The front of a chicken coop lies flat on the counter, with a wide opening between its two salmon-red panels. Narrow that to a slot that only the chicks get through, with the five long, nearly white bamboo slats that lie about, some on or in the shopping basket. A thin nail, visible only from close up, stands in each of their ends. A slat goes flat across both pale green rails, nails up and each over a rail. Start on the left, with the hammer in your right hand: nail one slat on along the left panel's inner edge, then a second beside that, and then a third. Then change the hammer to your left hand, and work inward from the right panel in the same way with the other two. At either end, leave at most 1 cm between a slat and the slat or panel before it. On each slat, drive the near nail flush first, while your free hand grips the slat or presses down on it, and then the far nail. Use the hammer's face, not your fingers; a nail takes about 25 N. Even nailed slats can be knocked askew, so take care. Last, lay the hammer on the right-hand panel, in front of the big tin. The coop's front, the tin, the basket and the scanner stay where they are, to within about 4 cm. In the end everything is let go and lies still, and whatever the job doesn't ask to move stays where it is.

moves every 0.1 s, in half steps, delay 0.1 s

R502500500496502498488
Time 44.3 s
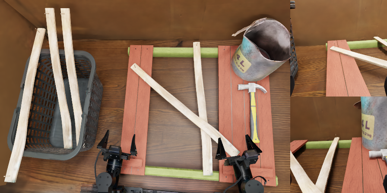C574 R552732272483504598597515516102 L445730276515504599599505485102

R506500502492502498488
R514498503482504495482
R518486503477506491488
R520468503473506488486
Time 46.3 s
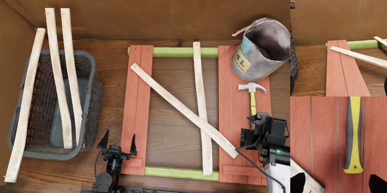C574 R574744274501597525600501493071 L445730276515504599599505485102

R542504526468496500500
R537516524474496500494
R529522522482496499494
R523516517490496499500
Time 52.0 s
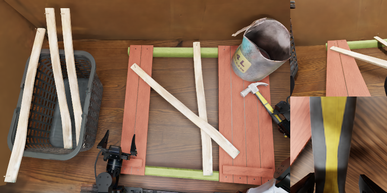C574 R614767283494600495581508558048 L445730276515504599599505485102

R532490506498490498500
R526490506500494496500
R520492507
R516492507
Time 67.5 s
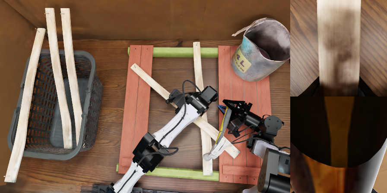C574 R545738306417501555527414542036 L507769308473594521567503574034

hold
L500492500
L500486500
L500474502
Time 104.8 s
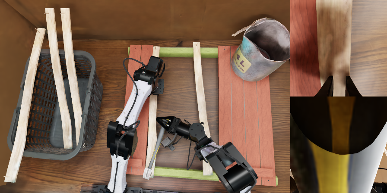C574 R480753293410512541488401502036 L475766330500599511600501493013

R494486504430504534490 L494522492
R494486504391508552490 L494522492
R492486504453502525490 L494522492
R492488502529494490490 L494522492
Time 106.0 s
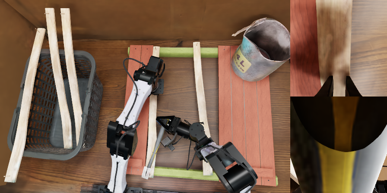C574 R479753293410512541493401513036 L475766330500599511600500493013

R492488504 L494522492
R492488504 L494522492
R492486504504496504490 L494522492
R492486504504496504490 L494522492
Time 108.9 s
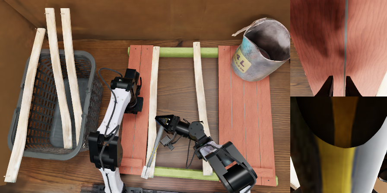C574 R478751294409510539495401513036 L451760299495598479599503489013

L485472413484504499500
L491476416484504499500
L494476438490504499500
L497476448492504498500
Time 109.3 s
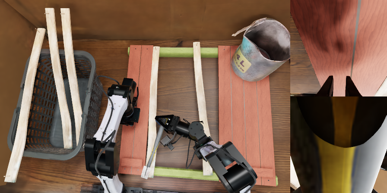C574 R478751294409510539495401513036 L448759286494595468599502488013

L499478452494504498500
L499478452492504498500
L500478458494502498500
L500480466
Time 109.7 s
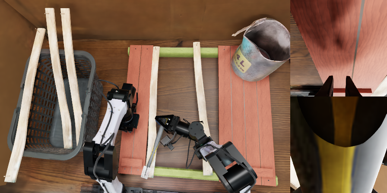C574 R478751294409510539495401513036 L447759279493592463599502487013

L502480472498502498500
L502478474
L502480474498502498500
L502480474
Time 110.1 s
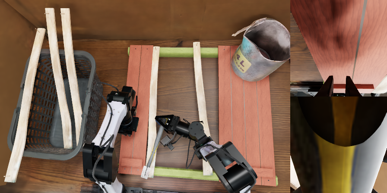C574 R478751294409510539495401513036 L447759276493592460599502487013

L502480474498502496500
L503480480
L503480486
L503480490
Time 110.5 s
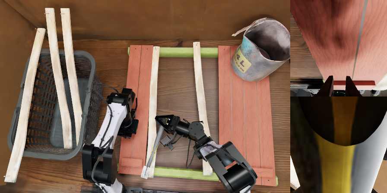C574 R478751294409510539495401513036 L447758274493591459599502487013

L503480490
L504486494
L502492496
L502498496
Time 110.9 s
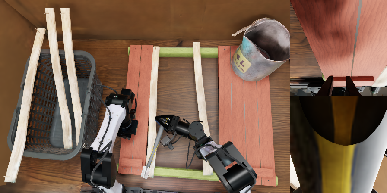C574 R478751294409510539495401513036 L447756273494591460599501486013

hold
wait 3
R508496502496504502490 L500498506504500500500
R518494503494506504490 L501498510508500500500
R540486506487510511490 L503494522520500499500
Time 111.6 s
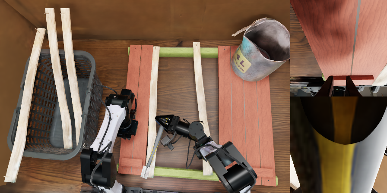C574 R478751294409509540495401512036 L447756272494592460599500486013

R560484506477516515490 L504494534530500496500
R580482505467520522490 L505490546538500496500
R588470501463520526490 L503490548540500496500
R568466500469516524490 L502494536530500498500
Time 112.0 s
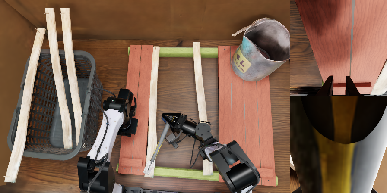C574 R489749297413506549505403522036 L448754279497598479599500486013

R568464498469516524490 L500492536530500498500
R572466494467516526490 L501494544536500496500
R564472492473514522490 L500494536530500498500
R568470496471516526490 L500490536530500498500
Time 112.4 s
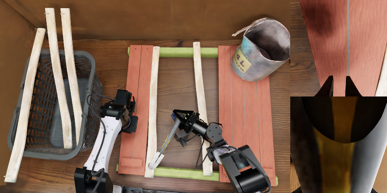C574 R499744300418503557519408533036 L449752284500600497599500486013

R574472498469518526490 L499490544536500498500
R562476496475514521490 L498492536530500498500
R558476507477520521490 L498490536530500498500
R557484515475524519490 L499490546538498496500
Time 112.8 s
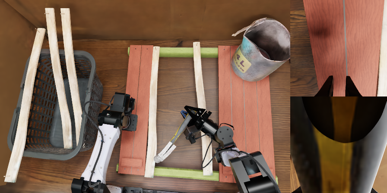C574 R509740302423500564533415540036 L450751290503599516599500486013

R560490537479536517490 L499488554544498495500
R559486555485548515490 L497484552546498495500
R554490571491554511490 L497488550544498495500
R551482585498560508490 L497490548544498495500
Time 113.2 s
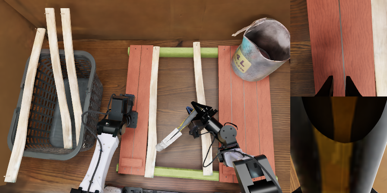C574 R516741308436504576546422543036 L451748300507590543599500485012

R548474593504562508490 L497494550544498495500
R543486592500562506490 L497498550542498496500
R545492589498562504490 L495502548542498496500
R547484589500562504490 L495504546542498496500
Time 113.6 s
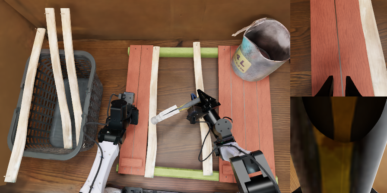C574 R522740323460504591557423529036 L453747309511573567599500485012

R547476589504562504490 L495506546542498496500
R547472587506562506490 L493506547540498496500
R543470582506562502490 L493514547538498496500
R541470578506560500490 L493528545534498496500
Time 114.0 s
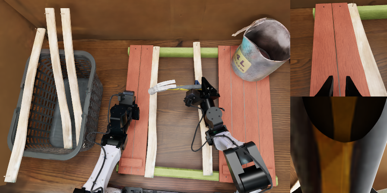C574 R527742337487507599563424513036 L454743318514548587599500484012

R532466570506558492490 L493536545534498496500
R524462565507556488490 L493536545534498496500
R517460557507554482490 L493536545532498494500
R511460553505554476490 L493536545532498494500
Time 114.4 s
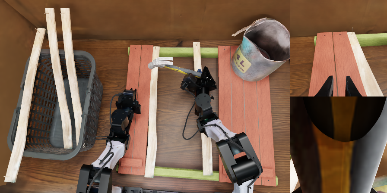C574 R530743349514510598559420499036 L455742327515521597599500484012

R511460551502552472490 L492536543528498496500
R511458547502552472490 L490536537522496497500
R512454529507540482490 L490526529514496497500
R511450523507536482490 L490510529512496497500
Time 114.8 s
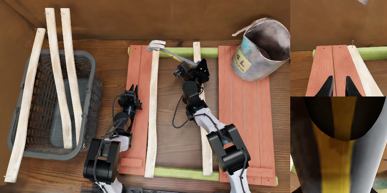C574 R531745357537510592544411492036 L456747331516506599599500484012

R507448522507530484490 L490502527512496497500
R501448524507528484490 L489502525510496497500
R499454516503522480490 L489506519506498498500
R497460512499520478490 L487506517
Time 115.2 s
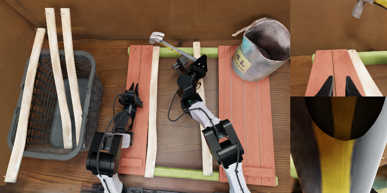C574 R533745361549508587533406490036 L456746333516501599599501484012

R494462508497516478490 L487504515
R494464504497512476490 L489504515
R494464502494506474490 L489502515
R494460500497504478490 L491504511
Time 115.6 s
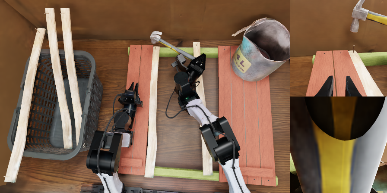C574 R533748362554508584519402497036 L455747334515500599599501485012

R490454501501502484490 L494502506
R490448501508504494490
R490444501512504499490
R490444503514504503490
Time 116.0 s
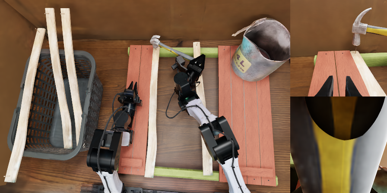C574 R533750362555508583509400504036 L454747335515500599599501485012

R490444503516502505490
R490444503516502507490
R492452500514502507490
R494464500510502505490
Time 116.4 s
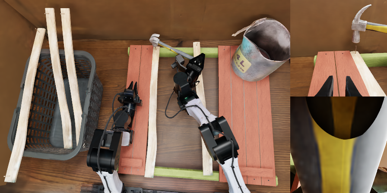C574 R532746363555505583510400500036 L454747335515500599599500485012

R498472500506502504490
R502478500
R502482500
R502484500
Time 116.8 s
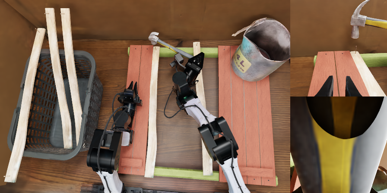C574 R532745363556504583510401498036 L454747335515500599599500485012

R502484500
R502484500
R500488494502498498490
R497490488500498496490
R495494486496498492490
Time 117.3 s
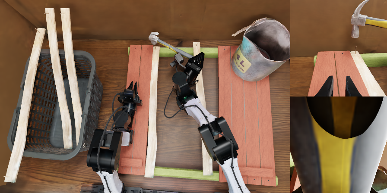C574 R532744363556503583511401497036 L454747335515500599599500485012

R497500486494500492490
R499506486494500492490
R501510488494500494490
R503512488494500494490
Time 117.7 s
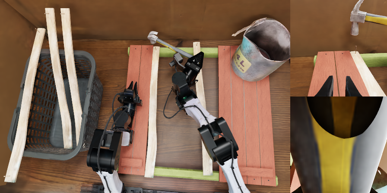C574 R531742362556503583510401497036 L454747335515500599599500485012

R503512490494500494490
R503510490494500494490
R501510490494498494490
R500508492
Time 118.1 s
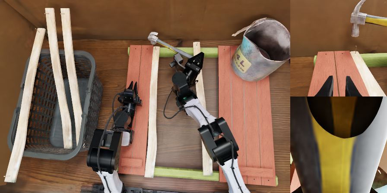C574 R532743361556503583508400499036 L454747335515500599599500485012

R500504496
hold
hold
R498496502
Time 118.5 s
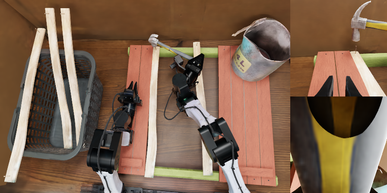C574 R532744361556504583507400500036 L454747335515500599599500485012

hold
hold
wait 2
R498504502507500512490
R496504504513500521490
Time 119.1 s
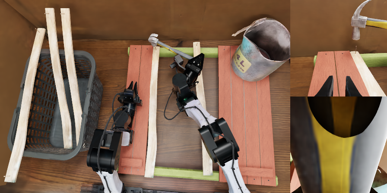C574 R532743361556504583508400499036 L454747335515500599599500485012

R496504504533502548490
R496502504548502571490
R496504504513500521490
R498504504474500461490
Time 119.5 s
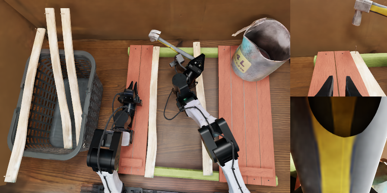C574 R531743361555503583529406484036 L454747335515500599599500485012

R498508504438500407490
R498510504417498377490
R498510504461500444490
R498510506511500517490
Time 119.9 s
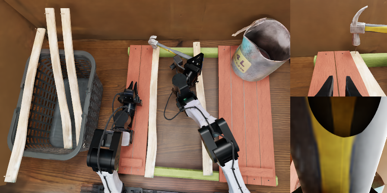C574 R531741361555502583493401507036 L454747335515500599599500485012

R500522506544502572490
R500522506568504608490
R502522506529502548490
R502522506483502477490
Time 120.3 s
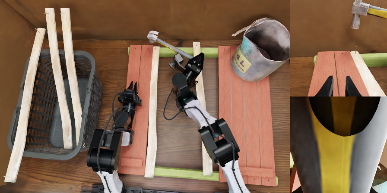C574 R531741361555502584527405485036 L454747335515500599599500485012

R502526506441500413490
R502526506417500379490
R502526506461502444490
R502526506509502517490
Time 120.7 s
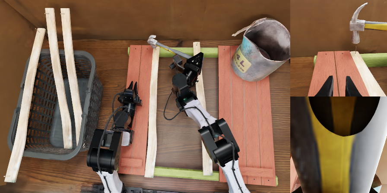C574 R531741361555502584492401508036 L454747335515500599599500485012

R502528506545504576490
R502528506569504610490
R502526504529504548490
R502526504483502477490
